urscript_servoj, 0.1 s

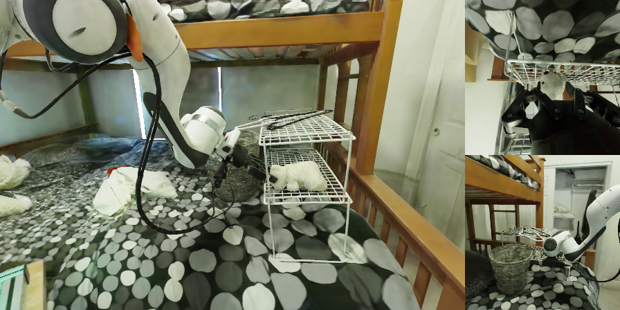R joints -17 37 31 -104 -107 126 126, 757 15 203, 65 -56 -52, 65 76 0, 65. Camera 217 -476 507, 57 76 -30, 80 -61 -1
servoj([-0.2890, 0.6544, 0.5479, -1.8123, -1.8589, 2.1958, 2.1946])
rq_move(67)

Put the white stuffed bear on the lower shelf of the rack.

servoj([-0.2851, 0.6542, 0.5490, -1.8122, -1.8486, 2.1863, 2.1938])
rq_move(19)
